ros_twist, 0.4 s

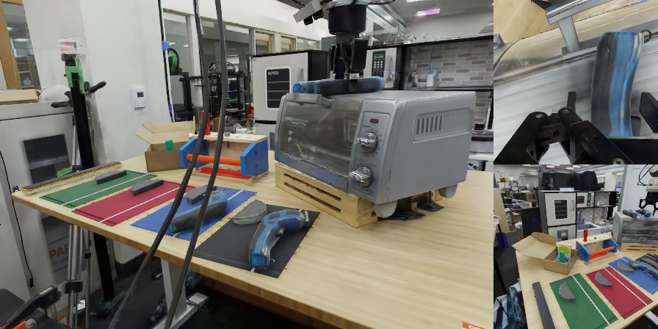R 708 -212 263, 0 1 -100, 79 62 0, 62. Camera -16 -410 305, 81 52 -28, 53 -85 -5

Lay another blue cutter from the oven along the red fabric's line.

twist: {linear: {x: -0.002, y: 0.003, z: 0.000}, angular: {x: 0.01, y: 0.00, z: 0.00}}
gripper: {position: 0.018}
